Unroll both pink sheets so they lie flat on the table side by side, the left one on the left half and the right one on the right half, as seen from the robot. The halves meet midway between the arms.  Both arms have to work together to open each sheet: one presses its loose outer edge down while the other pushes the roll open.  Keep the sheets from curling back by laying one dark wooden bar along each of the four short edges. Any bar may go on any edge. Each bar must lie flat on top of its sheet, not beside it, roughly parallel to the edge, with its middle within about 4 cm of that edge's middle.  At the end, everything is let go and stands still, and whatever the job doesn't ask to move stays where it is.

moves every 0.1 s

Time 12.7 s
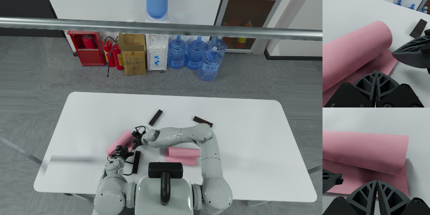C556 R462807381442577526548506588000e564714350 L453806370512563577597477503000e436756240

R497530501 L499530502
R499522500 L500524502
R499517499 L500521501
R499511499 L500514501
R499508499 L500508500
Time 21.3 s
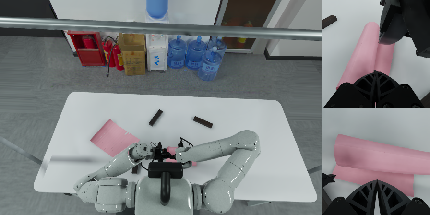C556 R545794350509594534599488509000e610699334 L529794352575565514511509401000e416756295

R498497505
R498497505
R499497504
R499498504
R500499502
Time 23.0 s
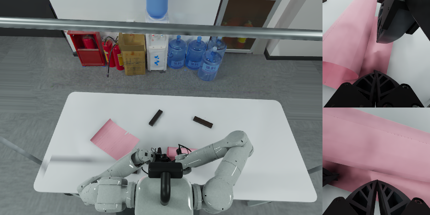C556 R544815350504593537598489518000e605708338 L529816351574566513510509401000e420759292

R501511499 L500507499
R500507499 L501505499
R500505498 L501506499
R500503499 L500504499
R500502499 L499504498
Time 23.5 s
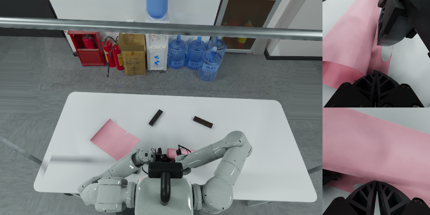C556 R544818350504593537598488518000e604710338 L529817351574566514510509401000e420760292

R500502499 L498504498
R500502499 L498504498
L498504498
L498504498
L498504498
L498503498
L498503498
L498504498
L498504498
L498503498
L498503498
R501499500 L498504498
R501496502 L498504498
R503496514503500501500 L498503498
R504498526505501502500 L498503498
R508500534506502502500 L498504498
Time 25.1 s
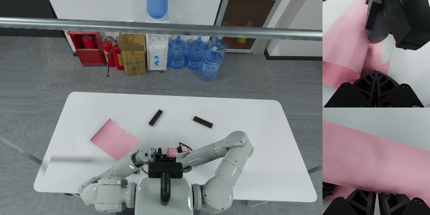C556 R545817355503592540598489518000e605708337 L529817351574565514510510401000e420760292

R508500538506502502500 L498504498
R509500538506502501500 L498503498
R509499540507502501500 L498503498
R508499539507502502500 L498504498
R508499539507502502500 L498504498
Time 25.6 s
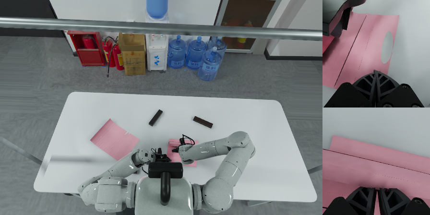C556 R549817377500586552599491514000e607708336 L529817351574565514510510401000e420760292

R508499539507502502500 L498503498
R508500539506502502500 L498503498
R508500539506502502500 L498504498
R508500539507502502500 L498504498
R506500531506501501500 L498503498
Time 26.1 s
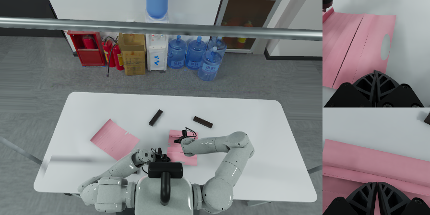C556 R552817395498579561599494511000e606709337 L530817352574565514510510401000e420760292

R507498527505502500500 L498504497
R505498516503501500500e501505498 L498504497
R504499507e503504497 L499504497
R503500502 L499503498
R503499502 L499503498
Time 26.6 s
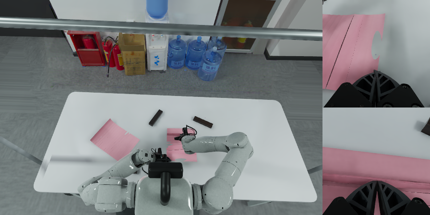C556 R553817400498577563599494510000e606710337 L529818351574565514510510401000e420760292

R503499502 L499503498
R503499502 L499503498
R502499502 L499503498
R502499502 L499503498
R502500502 L499503498
R501500501 L499503498
L498503498
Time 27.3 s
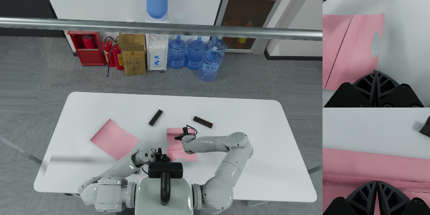C556 R554817401499577564599494509000e606710336 L529818351574565514510510401000e420760292

L498503498
L499503498
R499500494 L499503498
R499500489 L499502498
R498501480 L499502498
R496501476 L499502498
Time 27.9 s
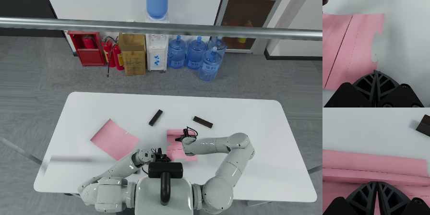C556 R555816398500576565599493508000e607710336 L529818351574565514510510401000e420760292

R496501477 L499502498
R496501480 L499502499
R496501488 L499502499
R496502493 L499502498
R497501496 L499502498
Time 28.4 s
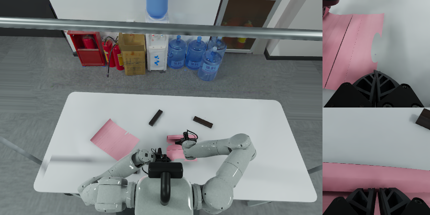C556 R554816392500577564599493509000e609710335 L529818351574565514510510401000e420760292

R497501496 L499502499
R497501496 L499502499
R497501496 L499502499
R498501497 L499502499
R498501498 L499502499
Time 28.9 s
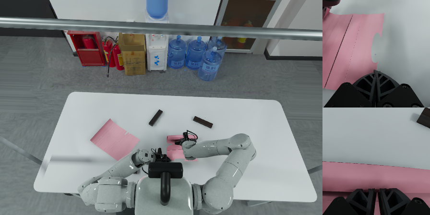C556 R554816391499577564599493509000e609710335 L529818351574565514510510401000e420760292

R499501499 L499502498
L499502499
L499502499
L499502499
L499502499
R499500496501500501500 L499496499
R499500492502500501500 L500490500
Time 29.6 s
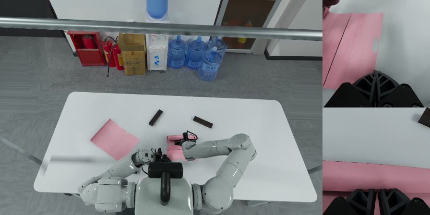C556 R553816390498576565599494510000e609711334 L529818350573567513510508401000e421760292

R501501488503500500500 L509489509
R501501488504500500500 L518489518
R500501487504501500500 L519494518
R500501487503501500500 L515498515
R499501486503499501500 L509500509
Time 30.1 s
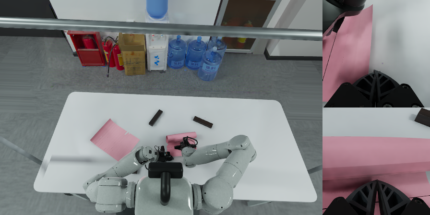C556 R552816384498571570599494509000e609713334 L534818355573567513510508401000e425762296

R499500487504499501500 L505500506
R501501488503501500500 L502502504
R500501489503501500500 L501503503
R499501494 L500503502
R500501497 L499503502
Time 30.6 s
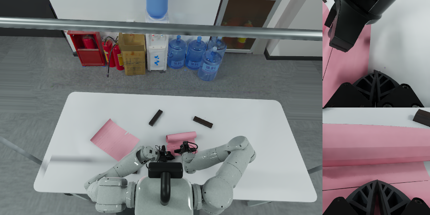C556 R552816380498568574599494509000e609715333 L536818356574565513510509401000e426762297

L498503501
L498503501
L498503501
L498503501
L498503501
L498503501
L498503501
L498503501
L498503501
L498503501
L498503501
R497500501500497501500 L498495501
R494501502500495501500 L498488501
R494501503501495501500 L501484507
R493501504501494501500 L506481514
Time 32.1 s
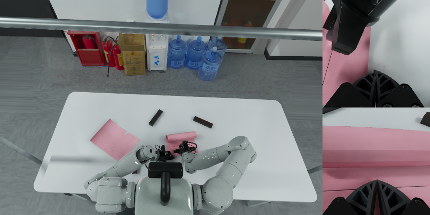C556 R549816381491567574599496516000e609714333 L535816356573567512510508401000e426762298

R492502504501494501500 L510486523
R493501504501494501500 L512492527
R492501504500494502500 L509500519
R493501504501494501500 L506506509
R494501504501494501500 L503507504
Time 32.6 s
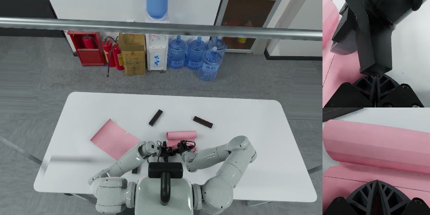C556 R545816382481565573596499527000e609714333 L538818363573567513510508401000e430763302

R492502503500494501500 L503502504
R494501510501497501500 L502502503
R495501514 L500504502
R496501521500501500500 L499504502
R497501526500503500500 L498503501
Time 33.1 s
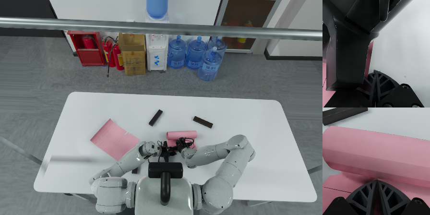C556 R542817389478565573596500529000e607714335 L539818364575565513510509401000e431763303

R497499528501504500500 L498503501
R496500527501504500500 L498503501
R496500527500504500500 L498503501
R497500527500504500500 L498503501
R497499528501504500500 L498503501
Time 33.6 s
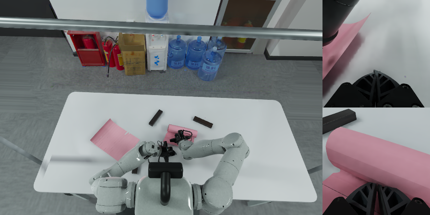C556 R542817403484564575598500521000e602715338 L539818364575565513510509401000e431763303

R496500528500504500500 L498503501
R496500524500504500500 L498503501
R497499521500503500500 L498503501
R498501511 L498503501
R499500504e501505499 L498503501
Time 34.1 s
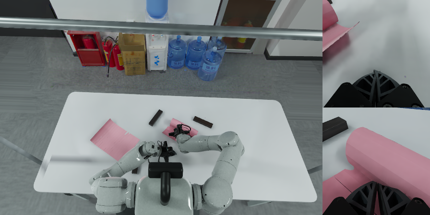C556 R541816412488564575599500516000e598716340 L539818364575565513510509401000e431763303

Re502504498 L498503501
L498503501
L498503501
L498503501
L498503501
L498503501
L498503501
L498503501
L498503501
L498503501
L498503501
R501493496 L498500501
R501487492 L498496501
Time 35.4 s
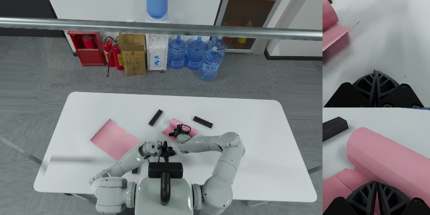C556 R541815411488565575599500516000e601715339 L539818364574566513510509401000e431763302

R502476488500497500500 L498487501
R504469485500495500500 L499478501
R512459486500488500500 L497466500
R517454487499481500500 L493461497
R534464492499480499540 L487464492
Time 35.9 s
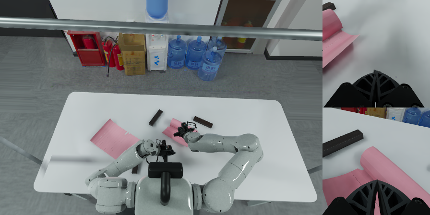C556 R544798405474566571594500534000e613703331 L536808362573567513510508401000e427761302

R543477493499480499540 L483468487
R556492495498481499528 L484474488
R563499499499480499509 L487478490
R567503500499481498500 L492483493
R566503500499481498500 L495487496
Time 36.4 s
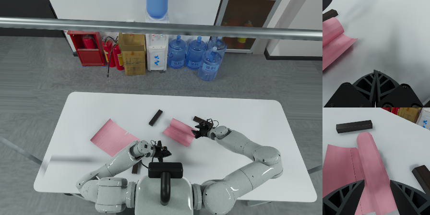C556 R572793401446568550568501573039e626697314 L528798356573567513510508401000e418757297

R560506501499482498500 L499491499
R555511502500484498500 L501494501
R534524503500488498500e488518520 L502494501
R519533506499493497500 L502494502
R502528504499496499500 L501496502
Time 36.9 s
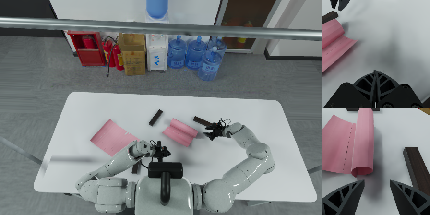C556 R591803402438569536550500586039e623704320 L528796355573567513510508401000e418756297

R497521504 L501497501
R496511501 L501498501
R498503501
R499499502
hold
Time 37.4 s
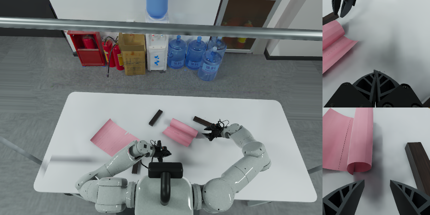C556 R590807402438570536550500587039e620707323 L528796355574566513510509401000e418756297

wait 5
R493506500
R486512501499499500500
R476515504
R472515508499500501500
R474510509
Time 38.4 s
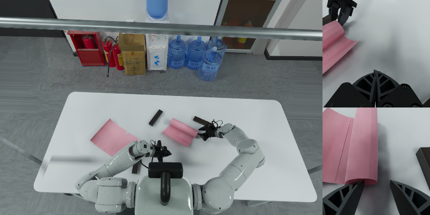C556 R580813405437569534549502587039e616710328 L528796356574566513510509401000e418756297

R480505509
R490501506500500500460
R498500502500500500460
R502500500500500499475
R501500500500500499495
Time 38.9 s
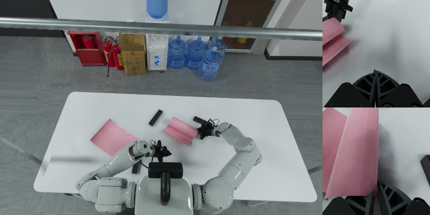C556 R576813407437569534549502587001e614711330 L528796356574566513510509401000e418756297

hold
hold
hold
hold
hold
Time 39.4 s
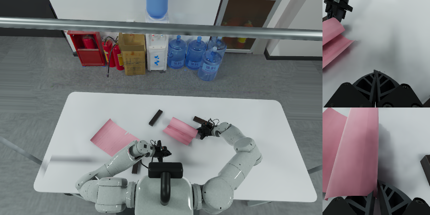C556 R576813407437570534549502587001e614711330 L528796356574566513510509401000e418756297

hold
hold
R500499496496498502499
R500499492493497504499
R502498486491494505499
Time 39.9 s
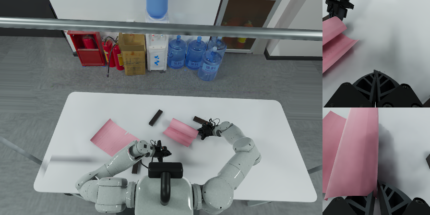C556 R577813403433569526545510589001e613712330 L528796356574566513510509401000e418756297

R502497477488490506499
R504498469493487503499
R505500463499485500499
R505501464504486499499
R503502471508489499499
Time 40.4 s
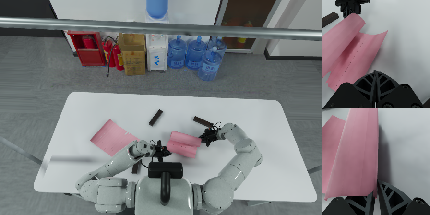C556 R578813388428569507524516596001e615712329 L528796356574566513510509401000e418756297

R501502480508493499499
R501502487508496499499
R499500495505498499499
R499499497
hold
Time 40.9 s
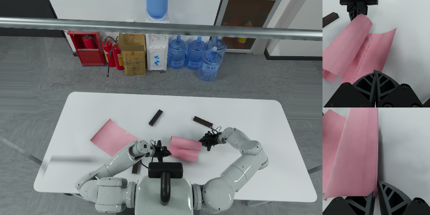C556 R579814382429570509517505598001e619708325 L528796356574566513510509401000e418757297

hold
hold
hold
L505508502
L510515503
L515525503
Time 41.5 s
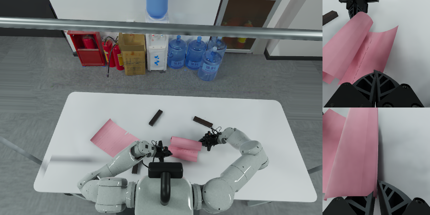C556 R579814382429570509517505598001e619708325 L531800357574566514510509401000e420758298

L517531504
L511531502
L505528500
R500500500500500500525 L501526499
R500500500500500500525 L500525497
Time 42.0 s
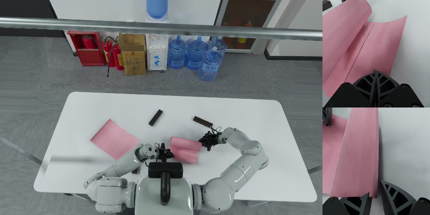C556 R579813382429570509517505598016e619708325 L535814358574566514510509401000e425762298

R500500500500500500516 L500518497
L500511497
R509498499 L500507498
R518496497 L500507498
R526488496499502499500 L499506497
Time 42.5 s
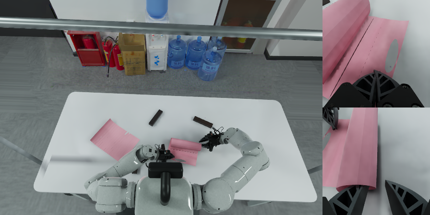C556 R583812381429570508517506598024e620707323 L535817358574565514510510401000e426762298

R528482495497503498500 L498506497
R514468493493506494500 L498505497
R499456490490508491500 L498505497
R474459492494510494475 L498505497
R459473490498513496475 L498505497
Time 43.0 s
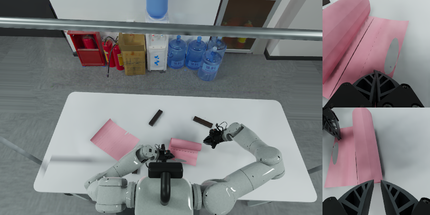C556 R584797377440579510535515593006e627695311 L535817358575565514510510401000e426762298

R444484486500514498488 L498505497
R435488486501516499500 L498505497
R435491484501516499500 L498505497
R438492485502514499500 L498505497
R455504483504518499500 L498505497
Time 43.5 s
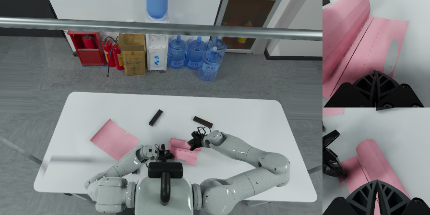C556 R555793373451581532564509576000e630695305 L535817358575565514510510401000e427762298

R470515480505521499500 L498505497
R481523476506524500500 L498505497
R487527476507525500500e492523520 L498505497
R490523477503518500500e490521522 L498505497
R491516483501512500500 L498505497
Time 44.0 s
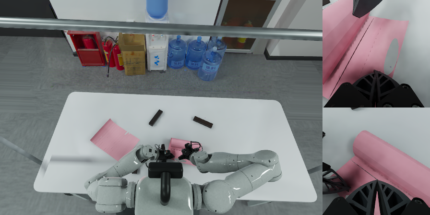C556 R549803364472577558590500544000e628703312 L535817358575565514510510401000e427762298

R494507494502506500500 L498505497
R495503495 L498505497
L498505497
L498505497
L498505497
L498505497
L498505497
L498505497
L498505497
L498505497
L498505497
L498505497
L498505497
R500507502502504501500 L498505497
